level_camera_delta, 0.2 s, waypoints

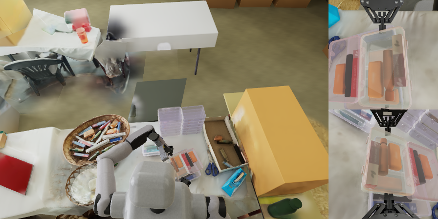R 110 1352 359, -7 57 82, 85 -40 35, 0. L 39 1345 521, 50 84 -22, -84 40 -36, 0. Camera 1419, -1 83 56, 100 1 0

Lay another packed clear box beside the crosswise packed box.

R506498490 L501496507500501499500
